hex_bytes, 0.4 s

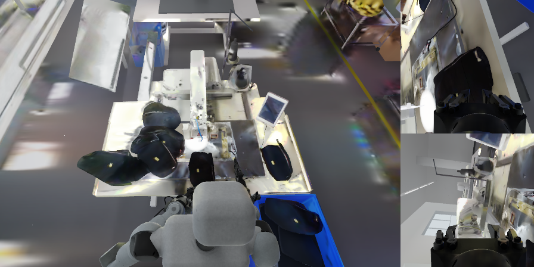R 212 1188 522, -16 9 98, 14 99 -7, 59. L -20 1375 423, 39 67 63, -22 73 -65, 27. Camera 1441, 1 86 52, 100 -1 0

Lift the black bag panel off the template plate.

7BF7D48108068198CC5B180B85388F7AC7F88D6C21
